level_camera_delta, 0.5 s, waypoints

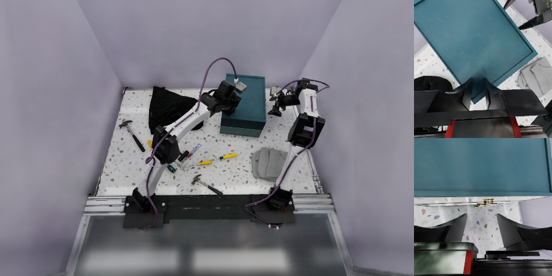R 356 849 686, -74 59 32, 19 -28 94, 78. L 126 781 612, 52 65 55, 73 0 -69, 26. Camera 964, 0 87 49, 100 0 0

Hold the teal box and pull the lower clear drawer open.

R487550510505492512499 L502520499501499499499
